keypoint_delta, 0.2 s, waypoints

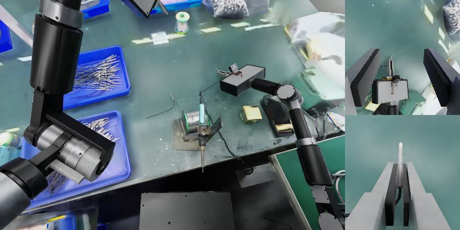R 222 604 458, -46 57 68, 83 1 56, 4. L -11 283 445, 33 84 43, 48 -55 68, 35. Camera 638, 0 92 39, 100 0 0

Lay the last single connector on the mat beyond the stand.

R496497500502499503495498498 L502502499501498503496502497
